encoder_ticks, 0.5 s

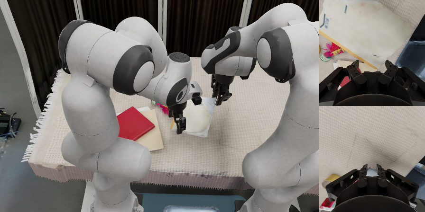R joints 14 6 2 -140 13 143 27, 457 -106 121, -6 12 -99, -92 -39 1, 30. L joints -13 -9 -18 -160 -6 151 -4, 321 62 106, -1 1 -100, -92 -38 1, 85. Camera -516 67 1098, 68 5 -73, 7 -100 0
2203,2114,2070,460,2192,3675,2354,30,1895,1951,1840,222,1983,3771,2003,85

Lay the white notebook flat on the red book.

2263,2140,2108,488,2201,3694,2535,30,1928,1895,1939,171,1976,3791,2222,85
